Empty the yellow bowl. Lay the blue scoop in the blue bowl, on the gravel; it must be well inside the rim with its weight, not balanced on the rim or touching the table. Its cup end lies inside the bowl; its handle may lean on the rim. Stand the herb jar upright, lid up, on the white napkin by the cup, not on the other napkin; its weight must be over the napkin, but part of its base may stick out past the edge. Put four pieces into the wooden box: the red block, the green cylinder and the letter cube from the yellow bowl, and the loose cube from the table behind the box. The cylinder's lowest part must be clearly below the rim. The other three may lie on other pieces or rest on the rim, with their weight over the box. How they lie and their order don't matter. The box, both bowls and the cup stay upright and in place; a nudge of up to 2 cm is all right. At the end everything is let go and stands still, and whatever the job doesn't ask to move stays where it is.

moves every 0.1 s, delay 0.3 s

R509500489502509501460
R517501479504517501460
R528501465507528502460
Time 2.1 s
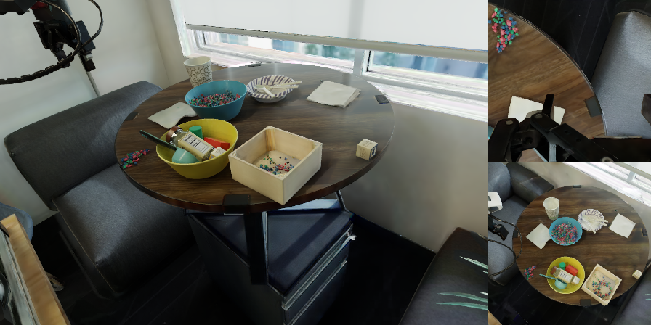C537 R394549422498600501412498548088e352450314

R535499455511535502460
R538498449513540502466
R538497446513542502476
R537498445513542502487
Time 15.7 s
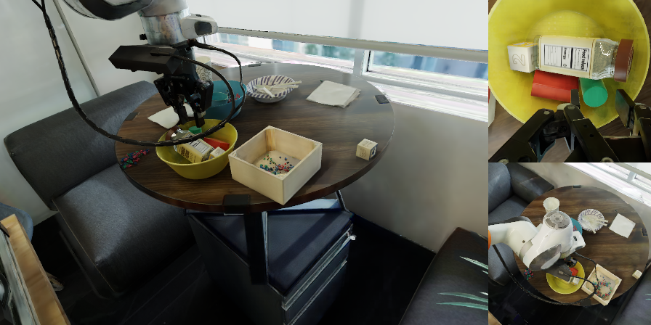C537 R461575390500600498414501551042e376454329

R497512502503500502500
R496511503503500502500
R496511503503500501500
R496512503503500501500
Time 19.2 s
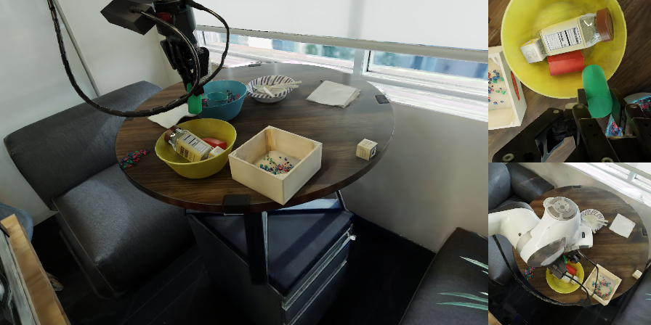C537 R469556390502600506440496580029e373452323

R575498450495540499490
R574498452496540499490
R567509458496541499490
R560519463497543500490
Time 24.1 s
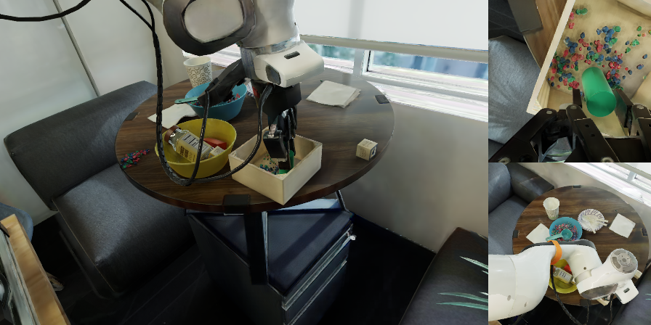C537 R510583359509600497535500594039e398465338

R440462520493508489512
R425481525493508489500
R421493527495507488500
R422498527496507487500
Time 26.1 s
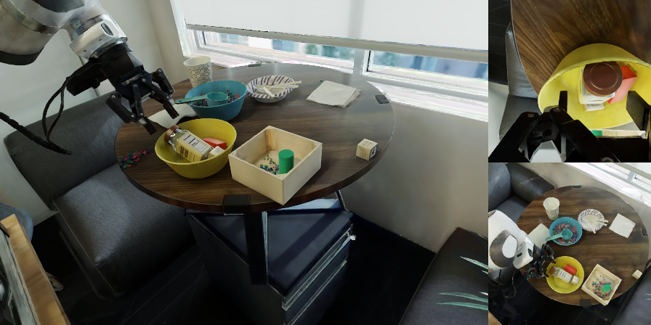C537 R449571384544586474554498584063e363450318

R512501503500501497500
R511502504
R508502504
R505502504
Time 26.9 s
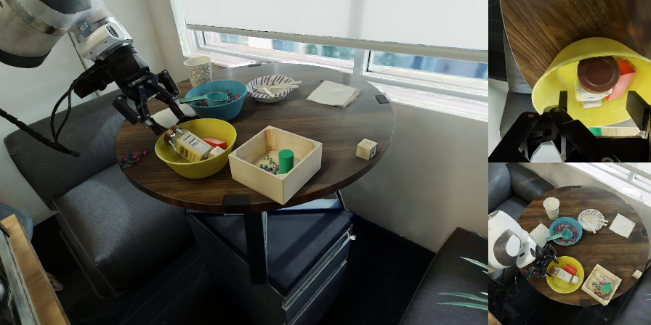C537 R452572384546585473555497584063e365451321

R498499500
R498499500
R498499499
R498499499
R499499499
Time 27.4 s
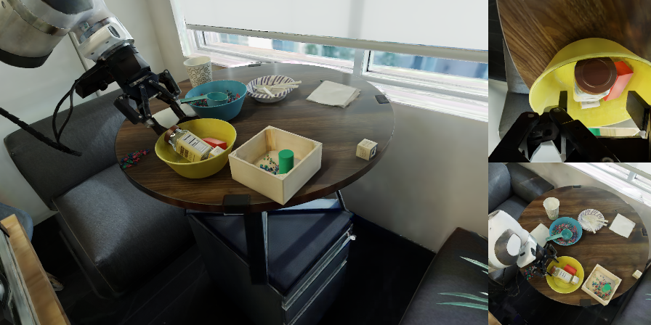C537 R453572385546585473555497584063e366451321

R499499499
R499499499
R499499499
R499499499
R499499499
R499499498
R498500498
R498500498
R498501498
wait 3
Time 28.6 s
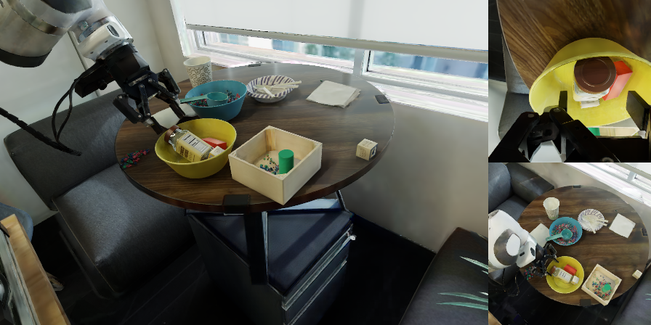C537 R452572385546585473555497584063e365451321

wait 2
R502506500500499500500
R503512500499497501500
R506518498
R509522498
R510519499
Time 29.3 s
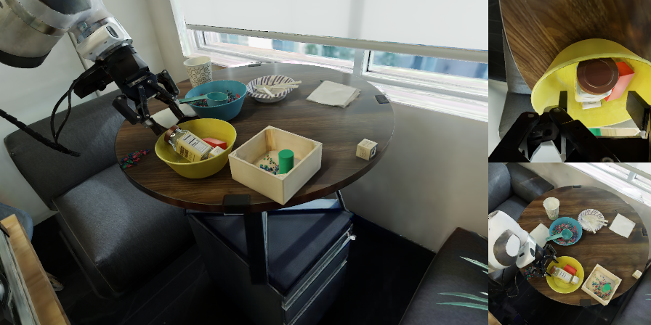C537 R452572385546585473554497584063e365451320

R511518499
R512517500
R512516500
R511514500
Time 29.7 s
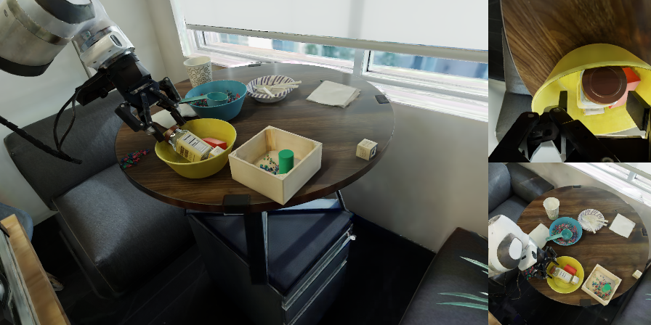C537 R452576383546585474553498585063e367451322

R510513500
R510512501
R511513501
R512514501
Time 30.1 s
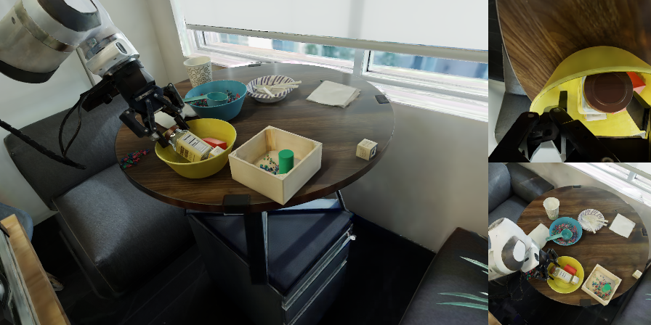C537 R454579382546585473552498585063e368451324

R511513501
R510510501
R509507502
R508505503
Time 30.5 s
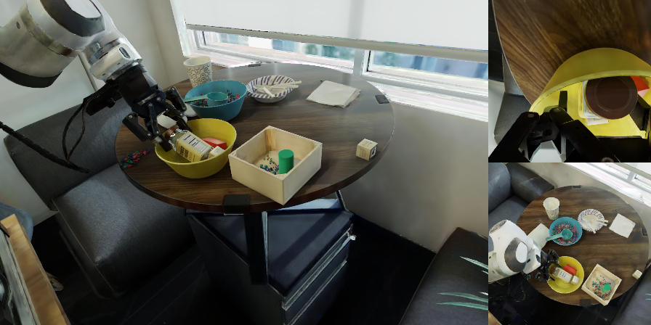C537 R455581382546585474552498585063e369452325

R508505504
R508505504500500499460
R508504503500500499460
R506504503500500500460
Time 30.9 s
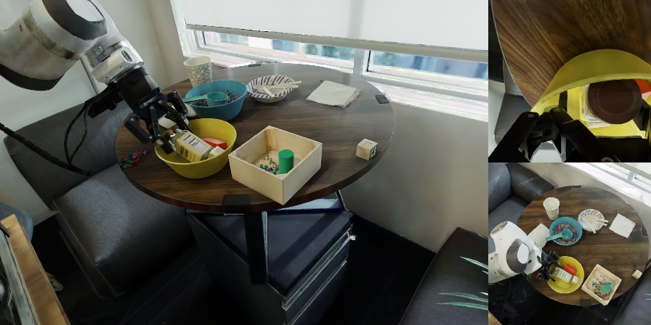C537 R455583381546585473552498585063e370452326

R503503502500500500460
R500502501500500500460
R499502500500500500460
R499502500500500500460
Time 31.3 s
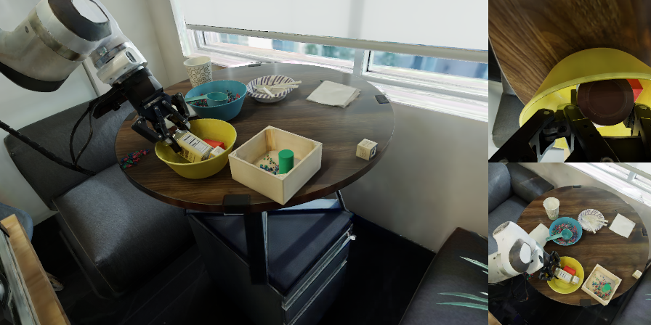C537 R457583382546585474552498585042e371452327

R499502500
R499502500
R498502500
R498502500
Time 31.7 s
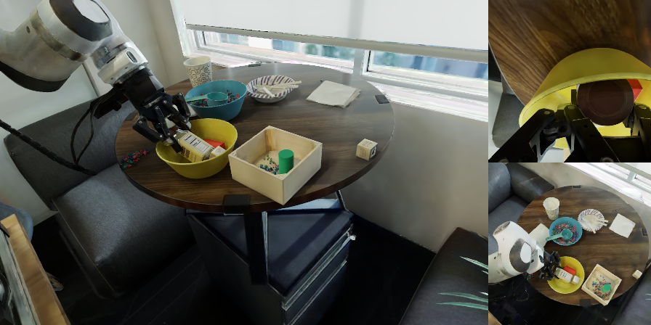C537 R458583382546585474552497585042e371452327

R498502500
R498502500
R498502500
R498502500
R498502500
R498502500
R499502500
R499502500
R495488500
R492474500
R490454500502499506490
R489434499505499512490
R489420502508497519490
R488415506510496523490
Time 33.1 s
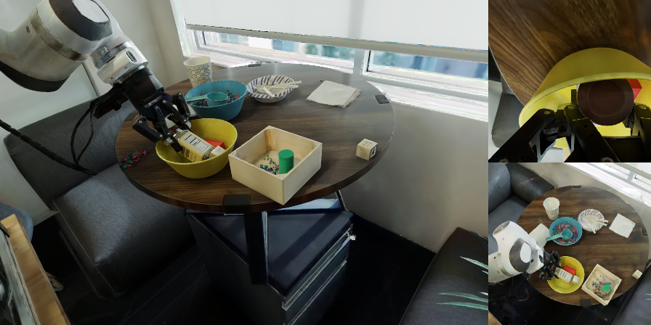C537 R457583383546585474552497585042e371452326

R481431521512494526490
R474449538512493528490
R467471557512493529490
R465485569511493529490
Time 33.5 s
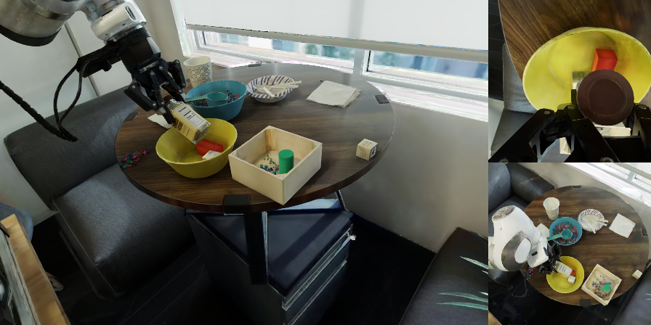C537 R457564385533593482552498585042e365451318

R466494576511493529490
R469496579510492528490
R470496580511492528490
R471493581511492528490
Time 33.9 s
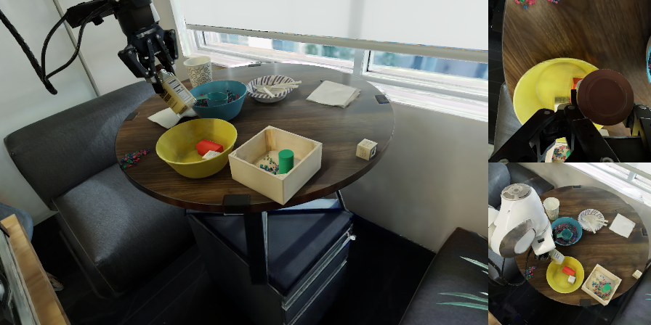C537 R450555400509600497549498587042e366451319

R471493579512492529490
R470493578513492530490
R474504566513491529490
R478514553513491527490
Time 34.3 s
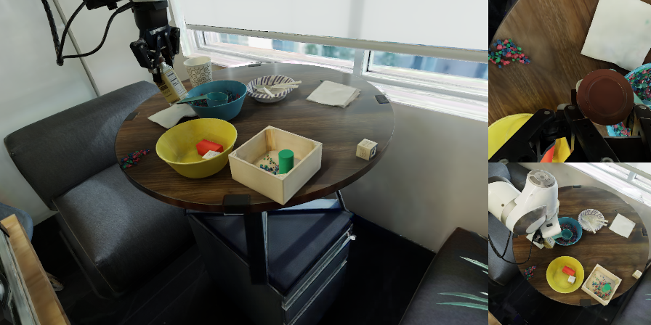C537 R444558421484598508546501589042e374455333

R484520535511493520490
R487521522508494514490
R487516515506495509490
R485511513506496507490
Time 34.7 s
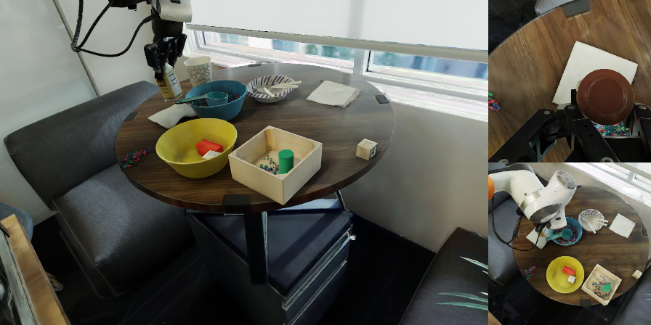C537 R439564438461591516543502590042e383462347

R485502513506496505490
R487496513506497504490
R489492513506497503490
R489490514506498503490
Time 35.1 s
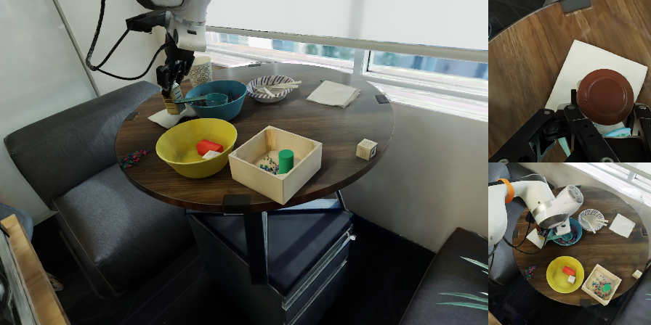C537 R439575439454587516541504591042e388467353

R489487514506498502490
R489486514506498502490
R489486514506498502490
R489486513506498502490
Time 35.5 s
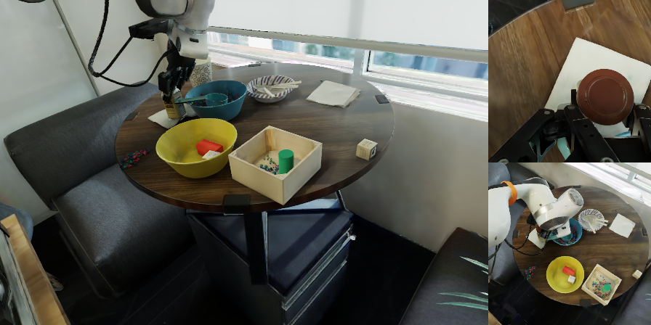C537 R438579439453587516540505592042e389469355

R489486513506498502490
R489486513506498503490
R491487510505498502490
R493489506503499502490
R495491502
R496493499
R496495497
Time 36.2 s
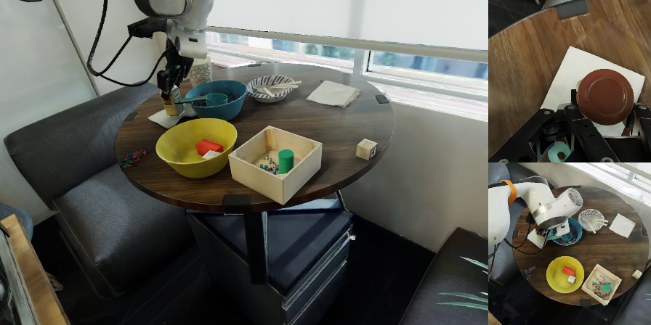C537 R437578442452585519539501592042e389469355

R496496496
R497498496
R498500497
R499501497
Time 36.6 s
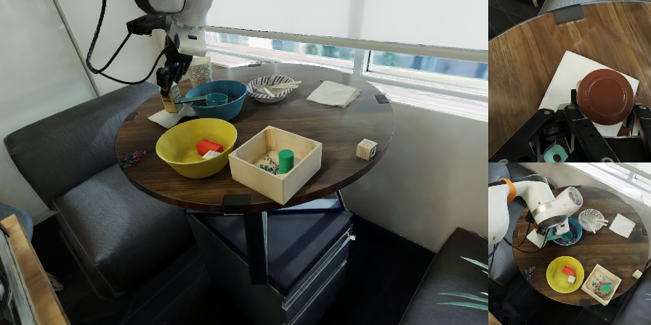C537 R436576443451585521538500592042e389468355

R500501497
R500501498
R501501498
R500501498
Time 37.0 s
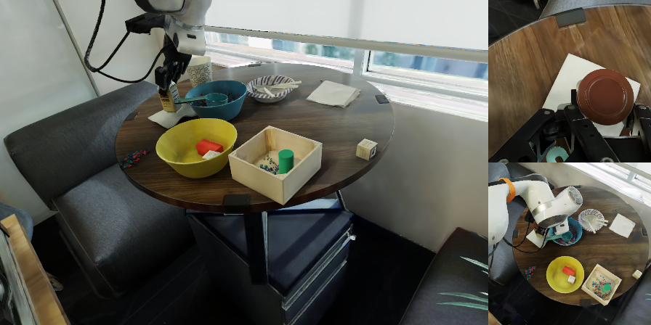C537 R436575443450584520538500593042e389468354

hold
hold
hold
hold
hold
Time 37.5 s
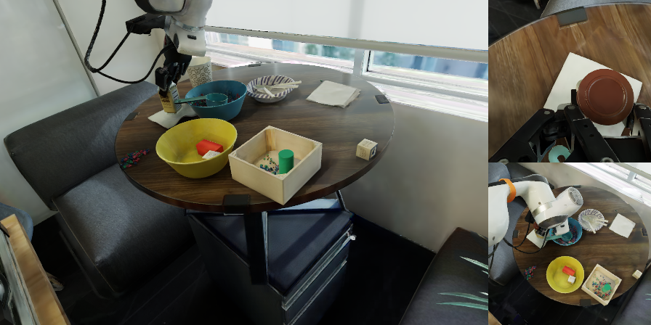C537 R436576442450584520538501592042e389468354

R500502500
R500506500
R501508500
R501510501
R502512502
R503513503
R504512504
R505511505
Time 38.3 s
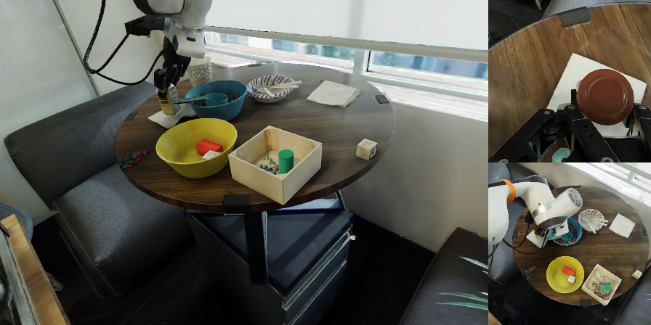C537 R435576441450584519538502592042e389468354

R506509506
R506509507
R505508506502500498526
R504505505501500499526
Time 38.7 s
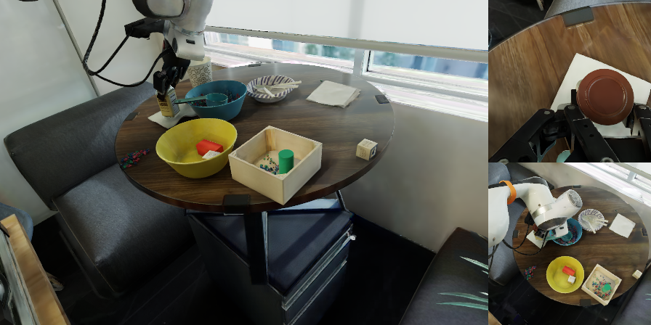C537 R434578441449584519538502592042e389468354

R502502504501500499526
R501502503500500499519
R501502502500500500510
hold
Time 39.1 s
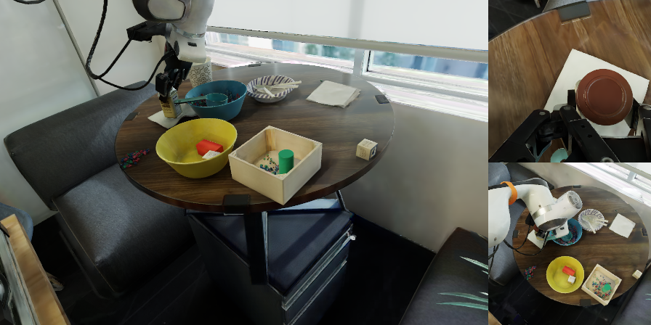C537 R435579442451585520538501592053e389469355

hold
hold
hold
hold
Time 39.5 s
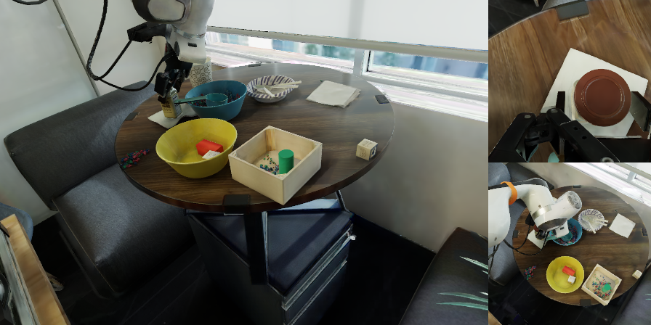C537 R435580442451585520538500592068e389469355

hold
hold
hold
hold
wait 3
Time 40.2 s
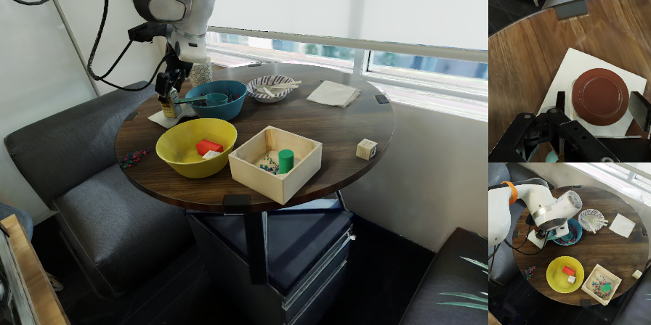C537 R436580442451585520538500592068e389469355

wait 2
R506487497
R513476494
R516458492498501498500
R517445489497502496500
R517437479493504491474
R517433471490506487474
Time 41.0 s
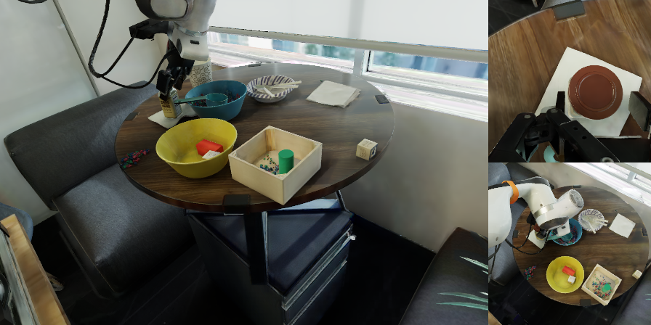C537 R437578443451585521539500592068e390469355

R520453453489507485476
R522473438489507485487
R523497427489507486500
R525512422490508487500
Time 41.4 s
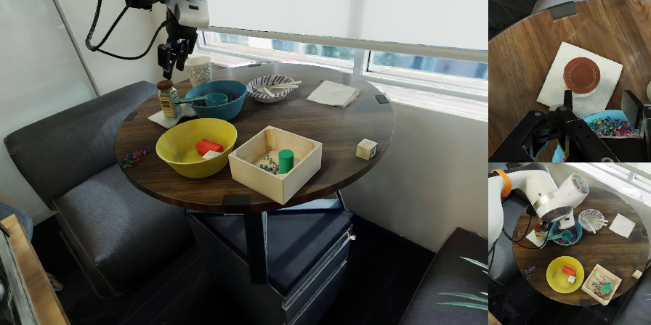C537 R445561440458589520542499591050e387465349

R525518423491508486500
R525518424492508486500
R524516425492507486500
R523514425493507486500
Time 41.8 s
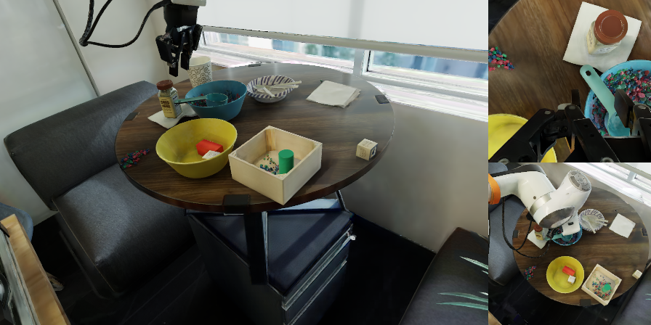C537 R454557422471595513548502588041e383459341

R521519431493507485500
R519524436493507485500
R511533452494507486500
R504539467494506487500
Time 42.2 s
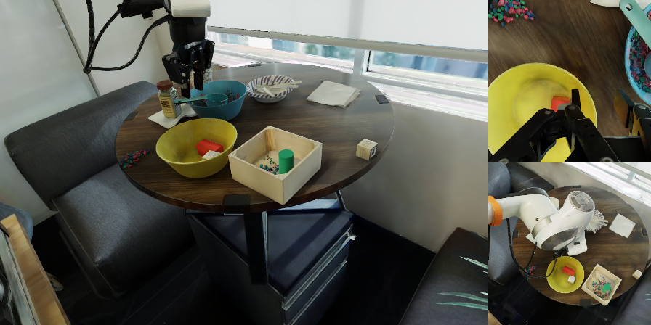C537 R464563401483598507554503584041e380456334

R499538481496504490500
R496535489497502493500
R496526495499500496500
R498519497499500497500
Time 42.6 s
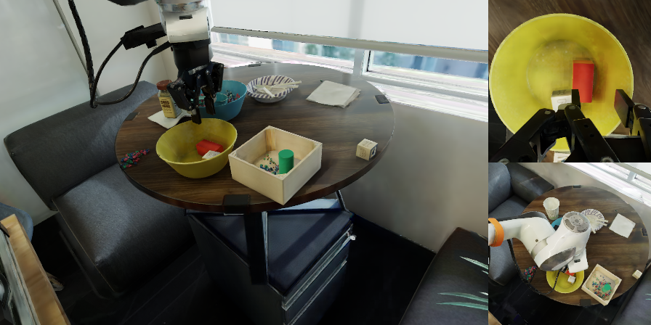C537 R469571388494600502560502580041e379455331

R499514499499500497500
R499511500
R499508500
R498505500
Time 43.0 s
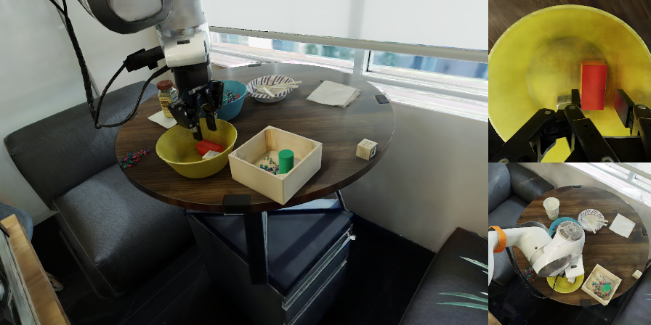C537 R468580386497600500561502579041e380456332

R498503500
R498502500
R498502500
R498502500
